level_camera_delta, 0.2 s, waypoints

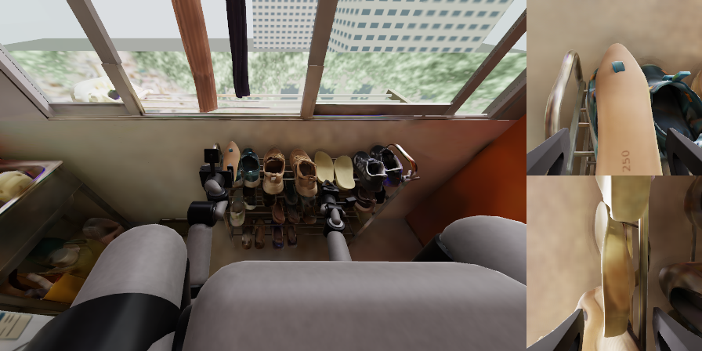R 294 595 510, 19 14 97, -2 99 -14, 44. L -152 430 462, 0 23 97, 100 1 0, 61. Base. Camera 621, 0 72 69, 100 -1 0

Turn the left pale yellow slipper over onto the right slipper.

R503499525500500500456 L499500501499500501499 B499500500
